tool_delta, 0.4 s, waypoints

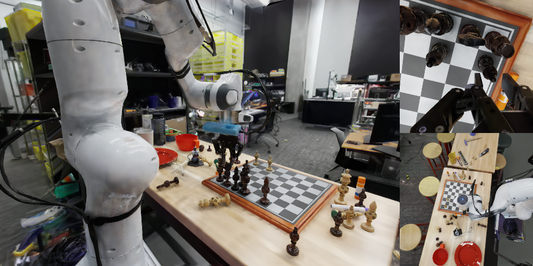R 112 304 733, 0 100 0, -83 0 56, 30. Camera 391, 0 24 97, 100 0 0

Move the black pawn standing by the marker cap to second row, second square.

R475522447500500499501
